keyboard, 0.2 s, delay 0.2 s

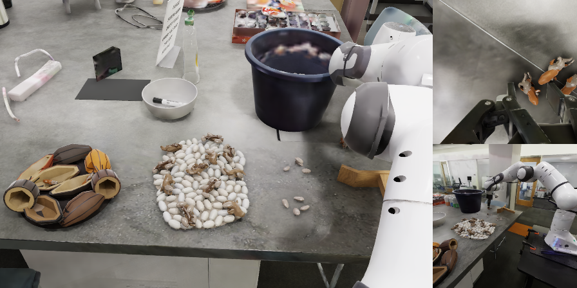R 409 706 874, -5 100 7, -85 0 -53, 44. Camera 717, 1 65 76, 100 -1 0

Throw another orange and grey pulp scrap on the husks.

> a2 r1 w4
